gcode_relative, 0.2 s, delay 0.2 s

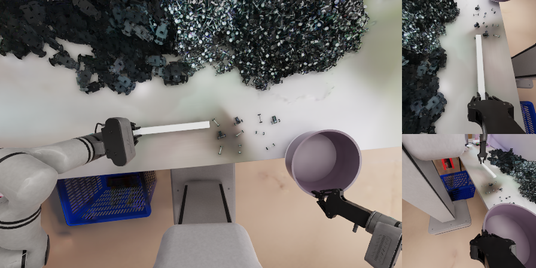R 74 -343 91, 9 50 -86, 98 -20 -1, 2. L 272 206 49, 2 -24 -97, -100 -8 0, 19. Camera 363 7 628, -17 0 -99, -2 -100 1

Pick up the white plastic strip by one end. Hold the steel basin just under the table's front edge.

T1 G91 G1 X-8.2 Y7.6 Z0.7 A0.0 B0.0 C0.0 S0.0
T2 G91 G1 X4.3 Y-8.5 Z0.1 A0.0 B0.0 C0.0 S0.0
